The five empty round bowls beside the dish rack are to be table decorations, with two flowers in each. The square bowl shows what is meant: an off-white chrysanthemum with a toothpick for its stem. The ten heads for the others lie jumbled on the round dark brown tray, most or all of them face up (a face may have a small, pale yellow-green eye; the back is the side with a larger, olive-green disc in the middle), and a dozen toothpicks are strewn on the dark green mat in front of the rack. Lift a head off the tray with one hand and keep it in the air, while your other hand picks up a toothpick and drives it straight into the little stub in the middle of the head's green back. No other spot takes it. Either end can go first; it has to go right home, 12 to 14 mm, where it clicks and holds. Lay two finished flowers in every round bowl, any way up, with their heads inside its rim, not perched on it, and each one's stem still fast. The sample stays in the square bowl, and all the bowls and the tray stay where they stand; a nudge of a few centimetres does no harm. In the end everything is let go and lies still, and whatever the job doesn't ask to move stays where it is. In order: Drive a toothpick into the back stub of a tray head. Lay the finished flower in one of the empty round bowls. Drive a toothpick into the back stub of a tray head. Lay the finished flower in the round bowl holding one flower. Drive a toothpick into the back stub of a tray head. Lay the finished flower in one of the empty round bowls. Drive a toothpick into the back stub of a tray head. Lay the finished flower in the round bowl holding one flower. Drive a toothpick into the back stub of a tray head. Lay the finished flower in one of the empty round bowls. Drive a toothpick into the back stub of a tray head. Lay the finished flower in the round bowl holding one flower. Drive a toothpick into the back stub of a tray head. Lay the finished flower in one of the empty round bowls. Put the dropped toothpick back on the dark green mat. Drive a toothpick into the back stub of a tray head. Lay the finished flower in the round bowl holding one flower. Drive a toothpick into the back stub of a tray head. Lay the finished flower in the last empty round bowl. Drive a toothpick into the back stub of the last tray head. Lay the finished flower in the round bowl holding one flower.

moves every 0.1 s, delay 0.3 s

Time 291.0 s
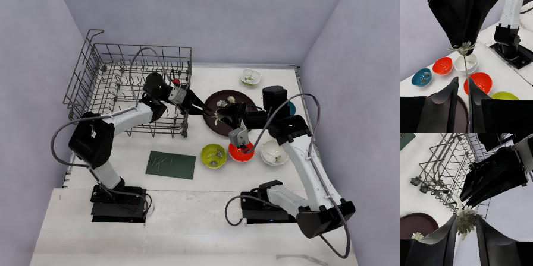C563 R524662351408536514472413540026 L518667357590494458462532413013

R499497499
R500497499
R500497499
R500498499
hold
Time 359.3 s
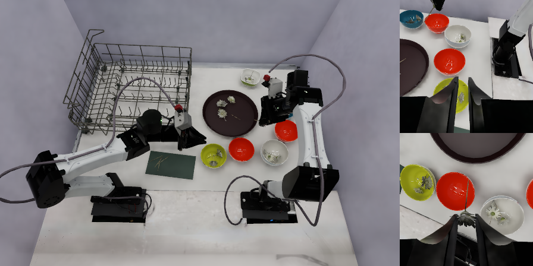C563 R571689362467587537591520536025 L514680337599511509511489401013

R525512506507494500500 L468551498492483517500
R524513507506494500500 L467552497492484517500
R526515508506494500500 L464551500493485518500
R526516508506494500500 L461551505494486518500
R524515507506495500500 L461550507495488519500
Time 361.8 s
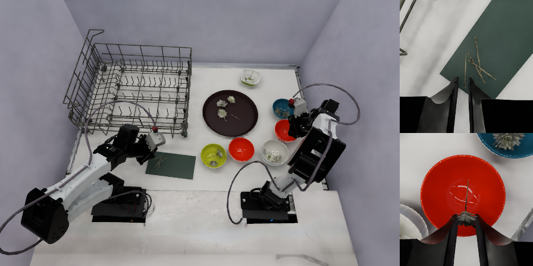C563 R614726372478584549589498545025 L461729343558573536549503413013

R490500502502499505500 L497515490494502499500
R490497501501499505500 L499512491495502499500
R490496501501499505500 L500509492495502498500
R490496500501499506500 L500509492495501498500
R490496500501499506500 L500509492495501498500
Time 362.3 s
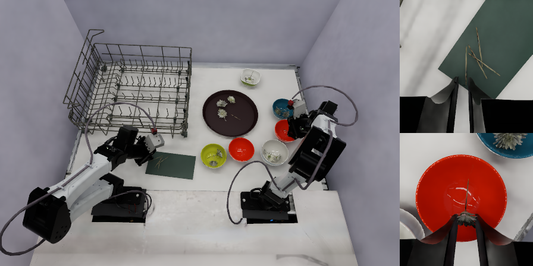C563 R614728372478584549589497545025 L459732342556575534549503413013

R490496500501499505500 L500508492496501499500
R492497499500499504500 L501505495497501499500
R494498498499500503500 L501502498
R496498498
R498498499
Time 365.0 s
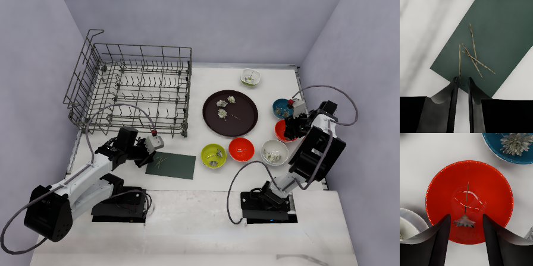C563 R611727373473583550589501546045 L459735340558576530548498412013

R494466498500498500500
R481462504501495501494
R470464510502492501494
R468481506499492503488
R463496506497492505488
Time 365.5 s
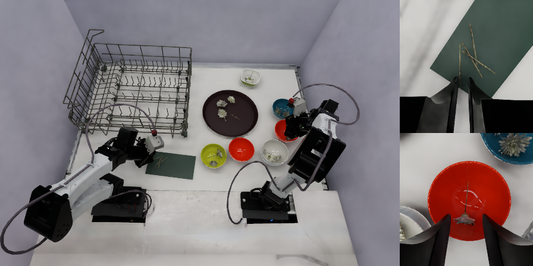C563 R611723373474582550589500546044 L459735340558576530548498412013

R463502509497493505488
R459503515499492505488
R454504519500491505488
R456505522501491504491
R458507522501492504500
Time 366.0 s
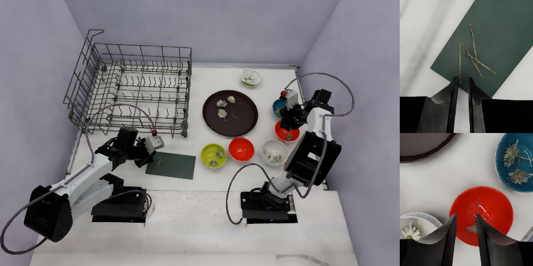C563 R600716377468581549583499556026 L459735340558576530548498412013

R458509523500492504500
R458510524500492505500
R459508525500492504500
R459506527501492504500
R458504528502491504500
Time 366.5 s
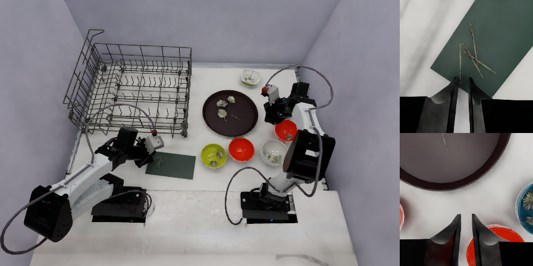C563 R583717384459579545574499568016 L459735340558576530548498412013

R458505527502491504500
R460512525502492504500
R464517523502493504500
R470519520501494503500
R480521516501497503500
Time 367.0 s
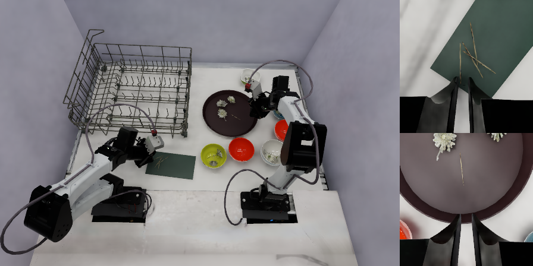C563 R567719392451578540564500577016 L459735340558576530548498412013

R488520513
R493519510
R494520505500499502500
R494524500
R493525497496499501500
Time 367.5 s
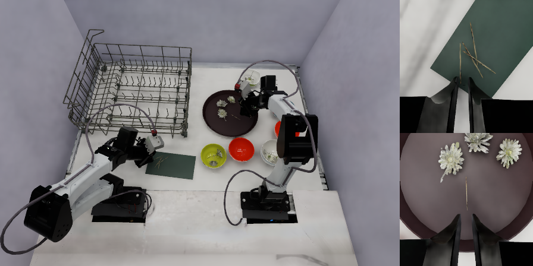C563 R558725398448576539559499581016 L459735340558576530548498412013

R493524496496499501500
R493523496496499501500
R495524496497499501500
R496522496496499501500
R496520495496499501500
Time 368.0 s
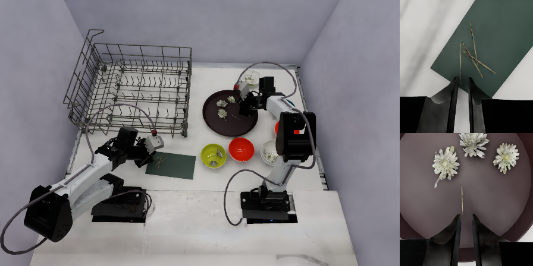C563 R557728400447575540559498581016 L459735340558576530548498412013

R496516495496499501500
R496514495497499501500
R496513495497500501500
R496514495496499501500
R496513494496500501500
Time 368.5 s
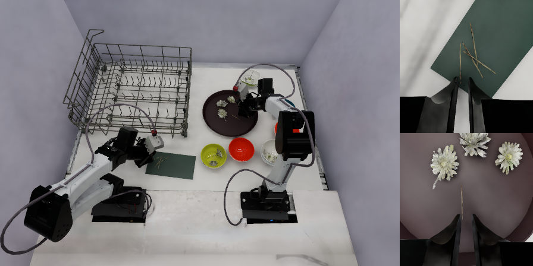C563 R557730400447575540558498581016 L459735340558576530548498412013

R497509496497500501500
R499503497
hold
R500498501
hold
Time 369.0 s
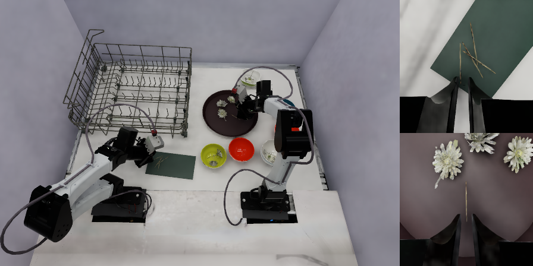C563 R556734399446576537558501582016 L459735340558576530548498412013

hold
R499501502
R498503503
R497505503
R496507504
R495509504
R496508504
R497508504
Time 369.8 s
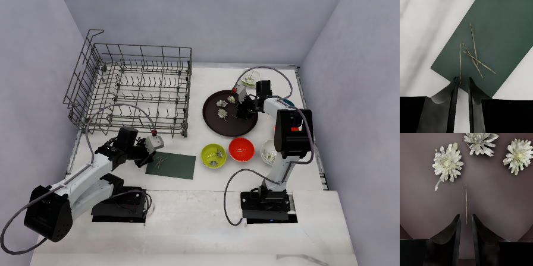C563 R556734399446575538558501581016 L459735340558576530548498412013

R498508504
R499508504
R499509503
R500510502
R501511501
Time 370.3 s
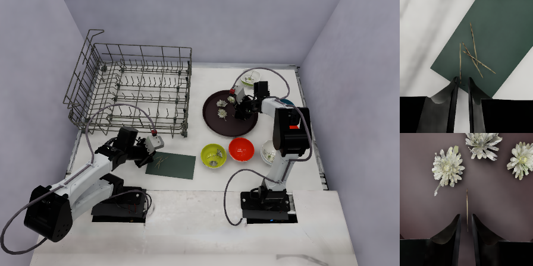C563 R554737400445575538558501582016 L459735340558576530548498412013

R501511500
R501511500
R501510500
R501511500
R501510499
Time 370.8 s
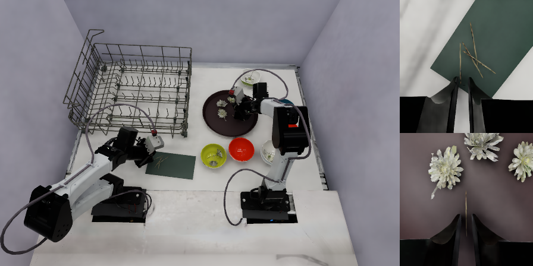C563 R554739401445575538558501582016 L459735340558576530548498412013

R501510498
R500500500500500500500
hold
hold
hold
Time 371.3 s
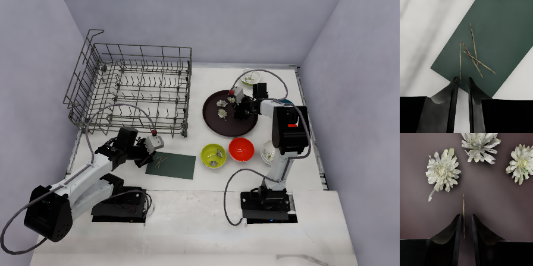C563 R553740402445574539558500582016 L459735340558576530548498412013

R500502500
R500503500
R500503500500500500484
R500503500500500500484
R500503500500500500491
R500503499
R500503499
R500503499
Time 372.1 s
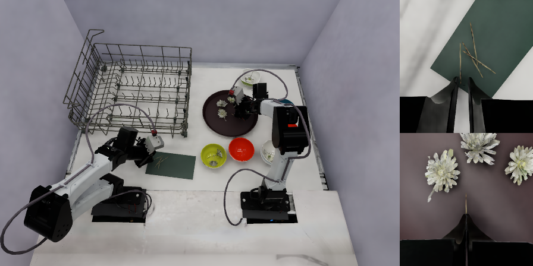C563 R553739402445573540558499582000 L459735340558576530548498412013

R500493499
R500484499
R500474499
R500465499
R500456500
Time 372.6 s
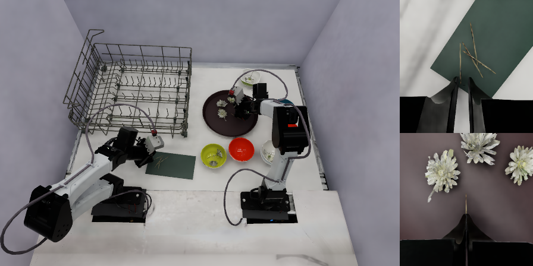C563 R553740402445573540558499582000 L459735340558576530548498412013

R500448504
R500454506504500500500
R500464505504500500500
R500476502
R500480502
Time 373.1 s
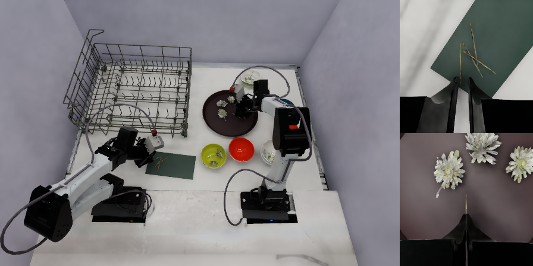C563 R553734401445575537558502582000 L459735340558576530548498412013

R500479503503500500500
R500479504504500500500
R500480505504500500500
R500483506504500500500
R500491504
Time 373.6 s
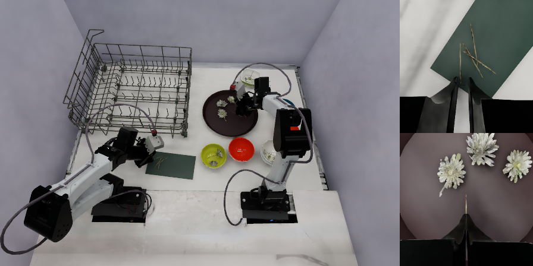C563 R553731400445575536558503582000 L459735340558576530548498412013

R501499501
R501504498
R501504499
R501504499
R501504500
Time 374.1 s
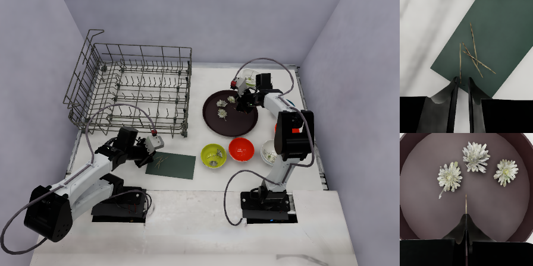C563 R553725402445573540558500582000 L459735340558576530548498412013

R501503500
R500503500
R500503500
R501503500
R501503500
R500503500
R500503500
R500503500
R501503500
R500503500
R500503500
R500482490
R500462480
R499442470
R499423466
R494423465503502500500
R490434463501504500500
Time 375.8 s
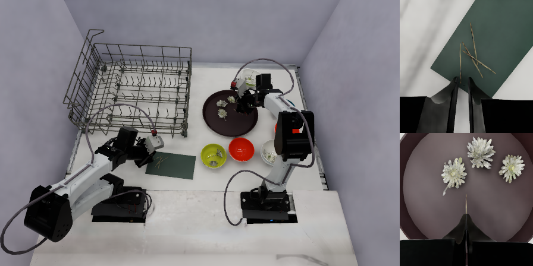C563 R553724399445575537558502582000 L459735340558576530548498412013

R481464458498510499500
R476485457496516499500
R482498467496516499500
R483508473497520499500
R483511482499523499500
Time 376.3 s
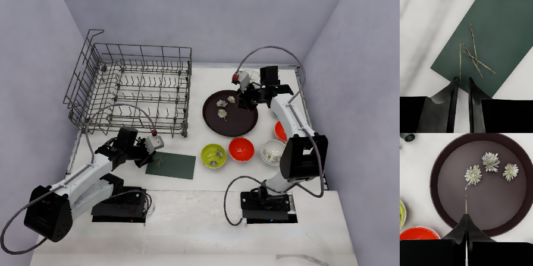C563 R548700388445572542559498581000 L459735340558576530548498412013

R481514482501524499500
R476511480502524499500
R478507484505527500500
R480506488505527500500
R480508487505529501500
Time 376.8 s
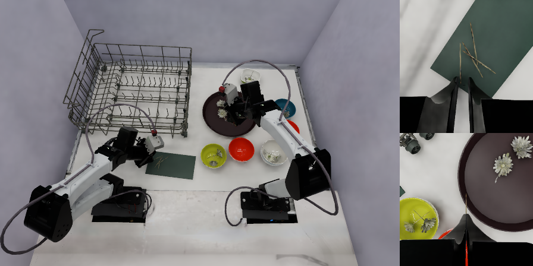C563 R537705373453577544570503571000 L459735340558576530548498412013

R480509487505530501500
R481509488506529501500
R480509487506529501500
R481511488505530501500
R482515488504530500500
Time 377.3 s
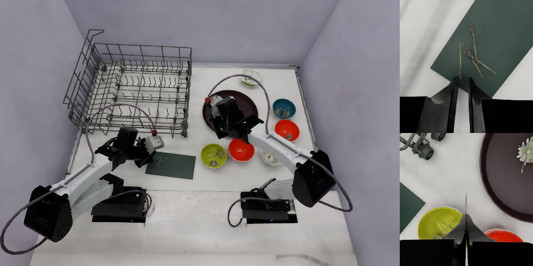C563 R525711363465578552583501555000 L459735340558576530548498412013

R482515487504530500500
R481512487505531500500
R481506489506529501500
R478504488507529501500
R480505487507530501500
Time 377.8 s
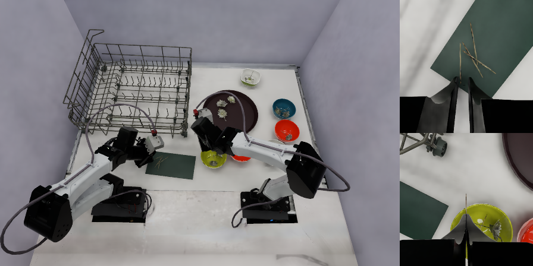C563 R514719352479579558594500535000 L459735340558576530548498412013

R482505487507528500500
R484509486507528499500
R487512487507527498500
R491510490508524498500
R496512494508520498500
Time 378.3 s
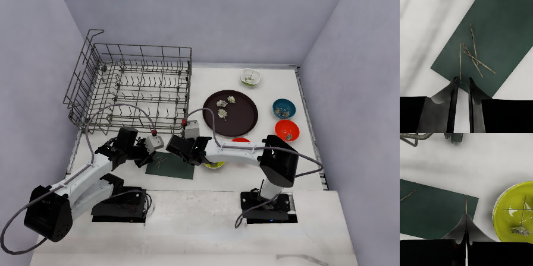C563 R500725343494579560599500510000 L459735340558576530548498412013

R502511498508516498500
R503509502508513498500
R504507505508509498500
R505505507508505498500
R506502509508503498500
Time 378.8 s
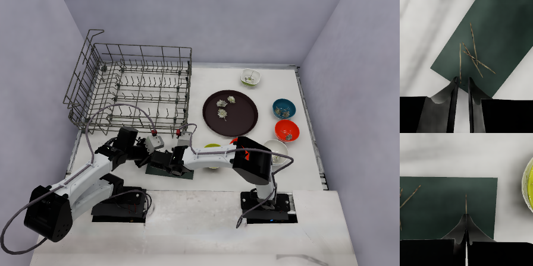C563 R493733336507580560599499489000 L459735340558576530548498412013

R507501509508502498500
R508504509508502497500
R510506509508502496500
R511509508508502495500
R512508508508501495500
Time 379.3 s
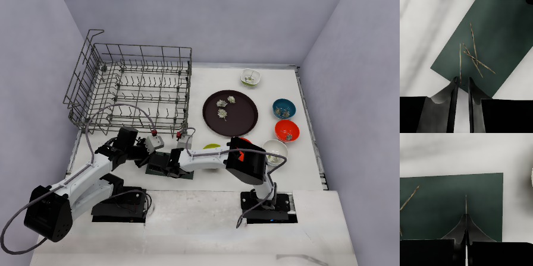C563 R492736335509580560599501484000 L459735340558576530548498412013

R512505508507501495500
R511501508507501496500
R512501507507501496500
R512501507507501495500
R512501507507501495500
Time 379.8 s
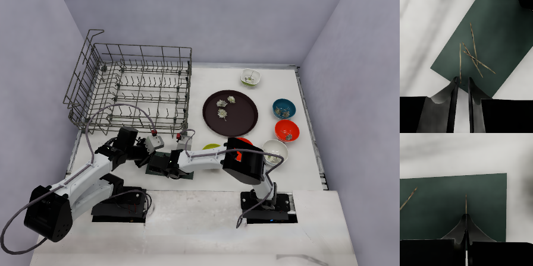C563 R492739336509579560599501484000 L459735340558576530548498412013

R512500506505501495500
R510500504504501496500
R507500502502501497500
R504500501
R502500500
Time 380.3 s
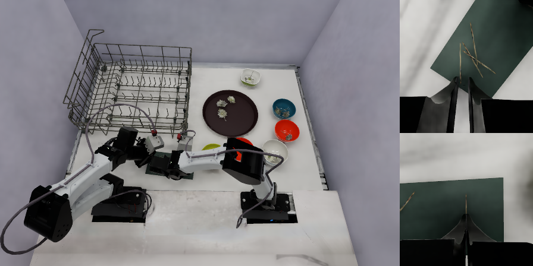C563 R493739337510576564599501483000 L459735340558576530548498412013

hold
hold
hold
hold
hold
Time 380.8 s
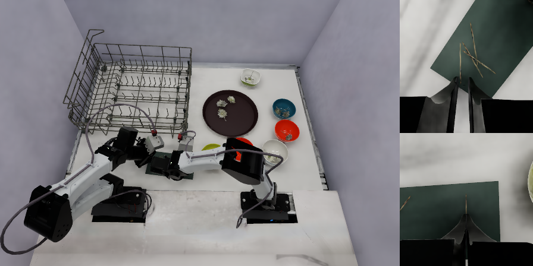C563 R494739338512575565598499482000 L459735340558576530548498412013

R498499499
R498499499
R498499499
R497499500
R497499500
R497499500
R497499500
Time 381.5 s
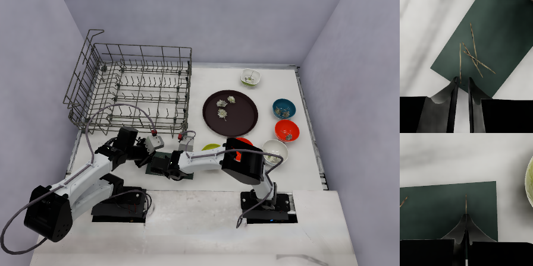C563 R495739338513575565598498482000 L459735340558576530548498412013

R497499500
R497499500
R497499500
R498499500
hold
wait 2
